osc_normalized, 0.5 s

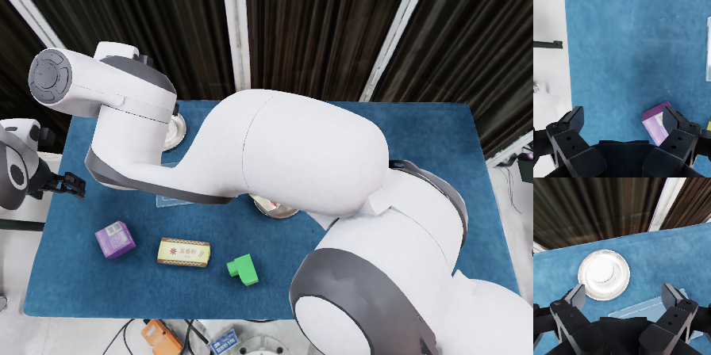R 611 236 221, 45 -8 -89, -17 -99 0, 85. L 433 438 142, 0 0 -100, 3 -100 0, 85. Camera 181 -11 876, 38 -1 -93, 1 -100 1

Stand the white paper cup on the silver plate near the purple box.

[-0.114, -0.161, 0.362, 0.127, 0.432, -0.285, -1.00, 0.000, 0.000, 0.000, 0.000, 0.000, 0.000, -1.00]
